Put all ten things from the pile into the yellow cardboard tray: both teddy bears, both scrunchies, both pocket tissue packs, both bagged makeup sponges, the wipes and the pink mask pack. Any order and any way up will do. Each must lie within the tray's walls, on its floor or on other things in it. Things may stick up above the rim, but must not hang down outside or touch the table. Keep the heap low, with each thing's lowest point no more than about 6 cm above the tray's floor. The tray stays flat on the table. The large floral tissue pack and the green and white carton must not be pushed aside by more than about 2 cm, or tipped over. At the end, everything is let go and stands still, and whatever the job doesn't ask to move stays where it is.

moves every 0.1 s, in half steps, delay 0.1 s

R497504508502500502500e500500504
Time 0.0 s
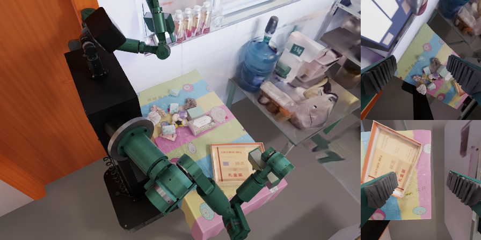C554 R591752357521597512544502410080e547730313 L479709549526596513589482458080e478690502

R486516533505502508500e493504516 L500500506
R469530564509504515500e488508531 L500500506
R453542597511504521500e483510547 L500498504
R433548624512504527500e480508563 L500498504
R412550646512504531500e475506572 L498500504
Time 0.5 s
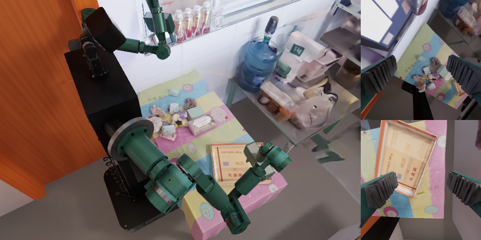C554 R582760376507598519538515409080e544730322 L479709549526596513589482459080e478690502

R388550663510504533500e470502582
R368546669508504535500e466498590
R346542670502504534500e463492596
R328534662496502530500e461484598
R315528647492500524500e459476597
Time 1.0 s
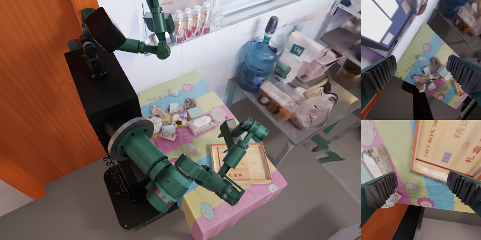C554 R547772419479595522526527407080e537728345 L479709549526596513589482458080e478690502

R313524627491500517500e457472593
R320522606487502511500e456466589
R332522582486502503500e456460585
R351522564486502497500e456458577
R375522545488504493500e459458567
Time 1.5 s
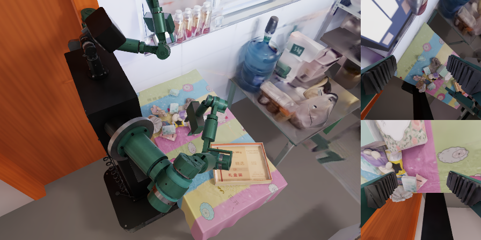C554 R503779444472595511520516403080e526720367 L479709549526596513589482458080e478690502

R399522533491504489500e462460557
R424520525493504487500e464464550
R444514520495504488500e469470538
R463512513499502490500e478478527
R477506508500500494500e487488513
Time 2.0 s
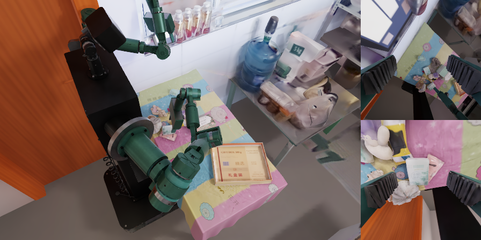C554 R486784450483598506517508402080e519711379 L479709549526596513589482458080e478690502

R488502503e494496506
R492500501
R494500502
R494500502
R492500499
R494500500
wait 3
R498508502500500500491
R496516502500500498491
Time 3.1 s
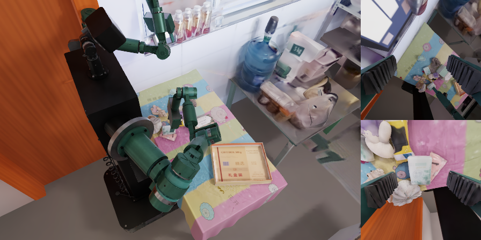C554 R485785451484599506516508402076e518710380 L479709549526596513589482458080e478690502

R496518500
R496518500
R498520500
R498514500
R498514500
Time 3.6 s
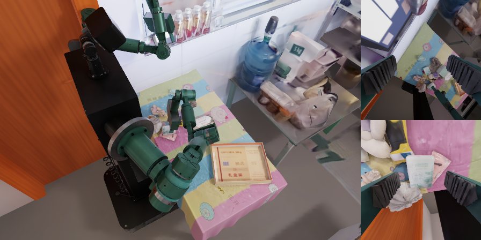C554 R484789451485599506516508402072e516711380 L479709549526596513589482458080e478690502

R496516502
R498518502e500492506
R498516502e500492506
R498512500
R498512500
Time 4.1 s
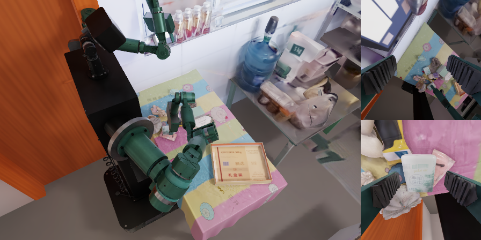C554 R484794451485599505516508402072e515710381 L479709549526596513589482458080e478690502

R498510500
R498510500
R498508502
R498508500
R498508500
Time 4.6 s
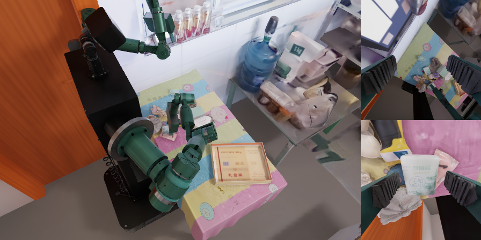C554 R483796451485599506517508402072e514710381 L479709549526596513589482458080e478690502

R500508500
R500506502
R498506500
R498504500
R500504500
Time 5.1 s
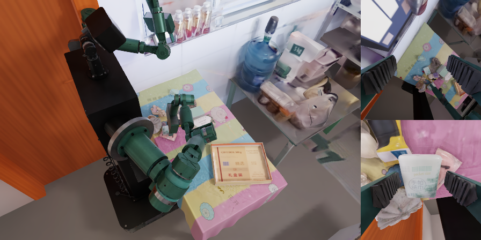C554 R483798451485599506516508402072e514711381 L479709549526596513589482458080e478690502

R500506500
R498506500
R498504500
R500504500
R500504500
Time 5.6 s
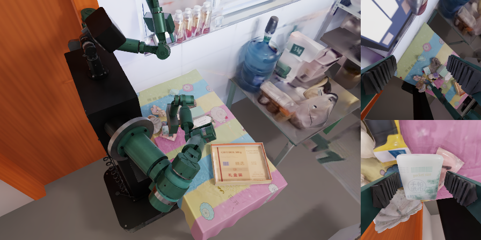C554 R483799451485599506517508402072e513711381 L479709549526596513589482458080e478690502

R498504502
R498506502
R500506500
hold
hold
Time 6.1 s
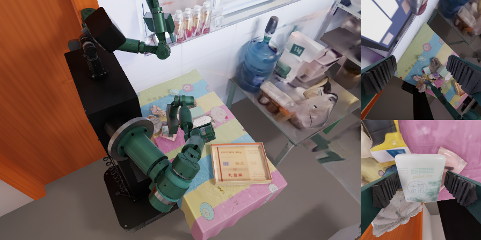C554 R483800451485599506517508402072e512710382 L479709549526596513589482458080e478690502

hold
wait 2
R500500500500500498460
R500500500500500498460
R500500500500500500460
R500500500500500500460
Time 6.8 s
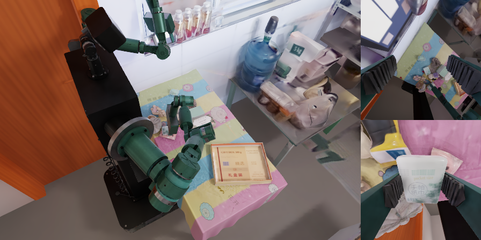C554 R483800451486599506517508402054e512710382 L479709549526596513589482458080e478690502

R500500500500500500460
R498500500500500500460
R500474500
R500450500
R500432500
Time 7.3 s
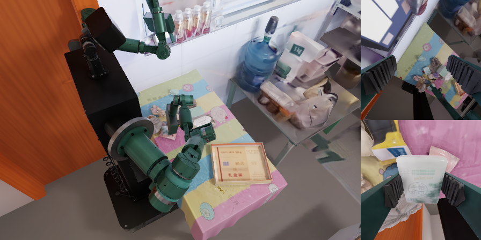C554 R482795451485599506517508402054e514710381 L479709549526596513589482458080e478690502

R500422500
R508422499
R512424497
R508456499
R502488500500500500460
